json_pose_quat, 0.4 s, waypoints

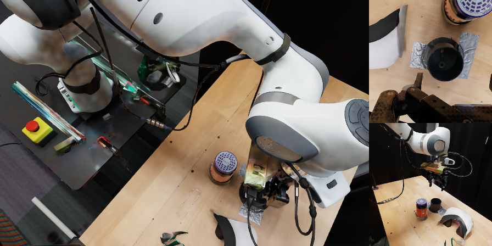R 656 112 181, -5 -2 -100, -42 91 0, 87. Camera 591 -141 795, -30 34 -89, 75 67 0
{"arm": {"position": [0.656, 0.112, 0.181], "rotation": [0.026, 0.213, -0.977, 0.006], "gripper": 0.087}}

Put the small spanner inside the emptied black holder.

{"done": true}
